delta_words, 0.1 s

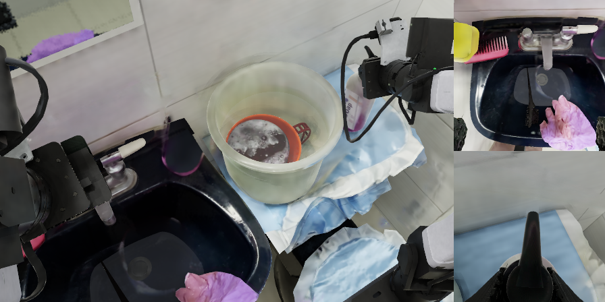R 277 639 547, -16 67 73, 97 -2 23, 30. L -196 404 173, -25 89 39, 86 2 51, 94. Camera 825, 0 87 50, 100 0 0

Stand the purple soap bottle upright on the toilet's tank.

R left 9 down 7 near 3 tipaway 1 ccw 3 tipleft 1 close 29 L right 0
